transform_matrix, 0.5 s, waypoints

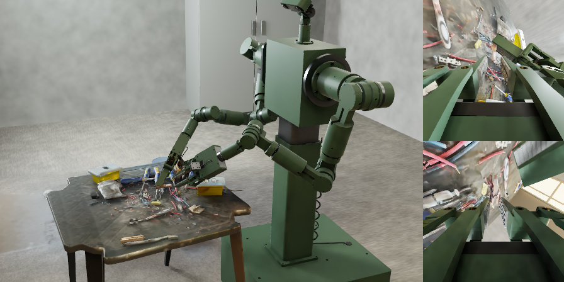R 592 11 70, 63 54 -56, 1 71 71, 19. L 529 49 87, 56 -58 -59, 0 -71 70, 27. Camera 992 1674 860, -32 -88 -34, -94 34 0
right matrix: -0.777 0.011 0.629 0.592 0.450 0.708 0.545 0.011 -0.439 0.706 -0.555 0.070; gripper: 0.019
left matrix: 0.829 0.000 0.560 0.529 0.394 -0.710 -0.584 0.049 0.397 0.705 -0.588 0.087; gripper: 0.027

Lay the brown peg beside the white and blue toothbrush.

right matrix: -0.778 0.011 0.629 0.592 0.451 0.707 0.545 0.011 -0.439 0.707 -0.555 0.070; gripper: 0.012
left matrix: 0.828 0.001 0.561 0.550 0.395 -0.711 -0.582 0.027 0.398 0.703 -0.589 0.065; gripper: 0.028
